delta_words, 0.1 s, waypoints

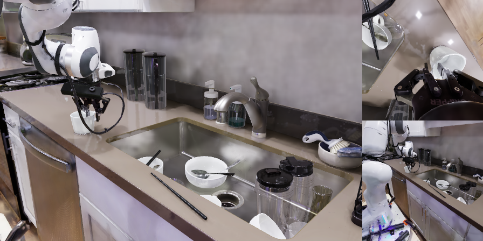R -335 379 1101, -8 96 26, -99 -11 10, 34. Camera 436, 0 34 94, 100 0 0

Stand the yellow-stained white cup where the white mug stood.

R right 2 up 4 near 3 tipaway 0 close 1
